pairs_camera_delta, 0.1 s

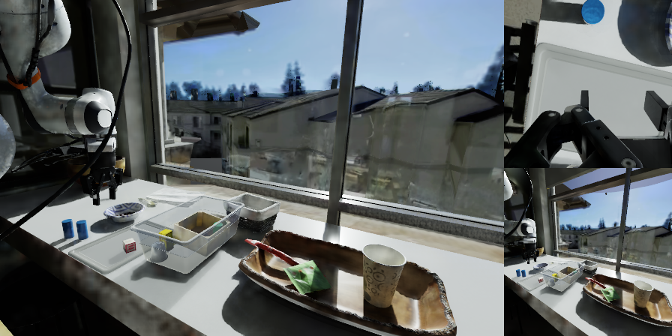R -484 105 813, -6 97 21, 28 -19 94, 59. Camera 435, 2 -97 -22

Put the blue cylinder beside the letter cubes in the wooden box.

position x=-70 y=+13 z=+7 rotation rx=+0.6 ry=-0.4 rz=-2.6 grip=-1
